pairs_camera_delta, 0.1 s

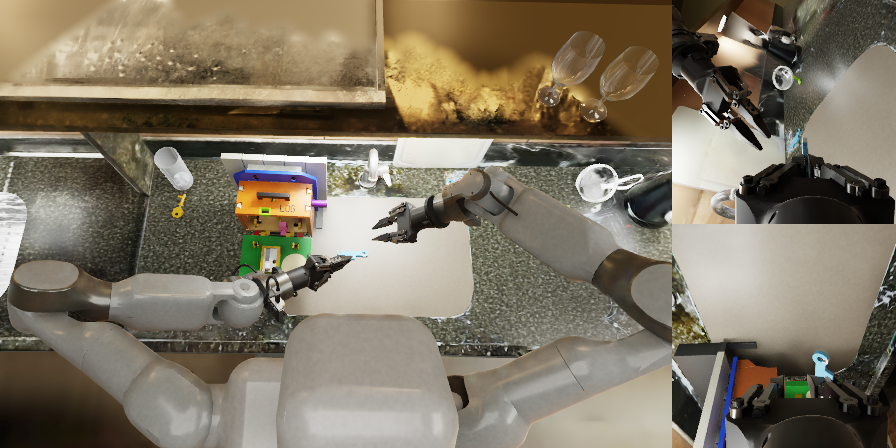R 94 22 1082, -66 26 71, -2 93 -36, 28. L 32 83 1099, 84 -29 45, -8 77 64, 6. Camera 1217, 1 -33 -94

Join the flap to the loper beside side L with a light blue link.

R: position x=+0 y=+0 z=+0 grip=+1 | L: position x=-18 y=+0 z=-5 rotation rx=-6.9 ry=+3.3 rz=-5.0 grip=-6
